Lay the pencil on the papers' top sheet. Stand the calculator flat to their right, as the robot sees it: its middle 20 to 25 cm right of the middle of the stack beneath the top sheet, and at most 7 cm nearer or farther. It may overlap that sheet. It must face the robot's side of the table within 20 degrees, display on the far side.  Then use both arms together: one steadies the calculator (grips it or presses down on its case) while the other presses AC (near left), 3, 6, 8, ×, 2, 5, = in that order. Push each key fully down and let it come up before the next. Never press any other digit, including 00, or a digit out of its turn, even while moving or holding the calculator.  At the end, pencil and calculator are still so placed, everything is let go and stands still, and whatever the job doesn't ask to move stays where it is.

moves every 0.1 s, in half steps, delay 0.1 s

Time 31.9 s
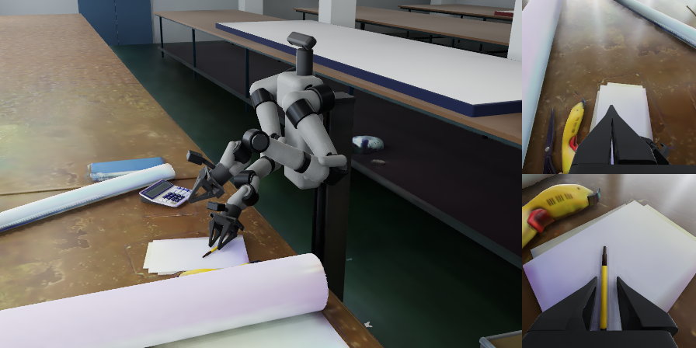C520 R462702641460566437416501554030e510654748 L447656624424564485480500598000e554646664

R498496499
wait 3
R499472504500494500500
R497444509500486500500
R484438528499484502500 L491498514500508500500
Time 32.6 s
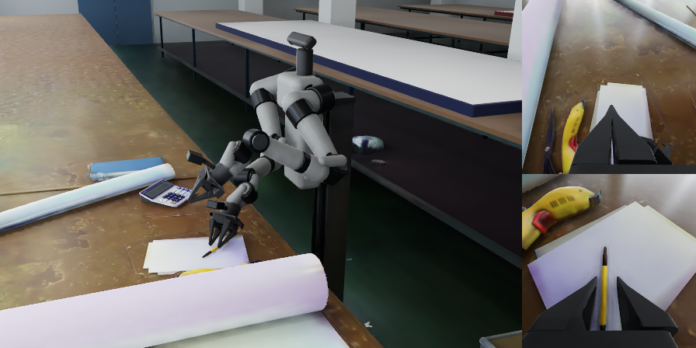C520 R462699642463566435414502551030e510656749 L447656624424564485480500598000e554645664

R470452549501488503500 L482500528501516498500
R475468561504488501500 L476502538501520498500
R487488538504492501500 L486498523500512500500
R483492543 L479494531498512499500
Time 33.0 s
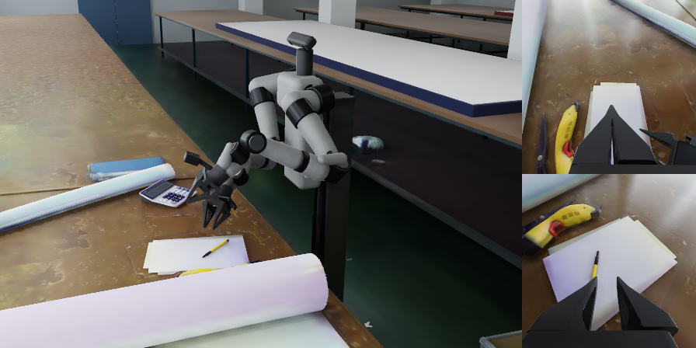C520 R457689650468565431410502544030e509660756 L445659629424565492489500599000e554644662

R478490556 L467498548498516499500
R469486570 L461498558498518499500
R480494544 L472488537497512501500
R479500548e480510538 L473488535497512501500
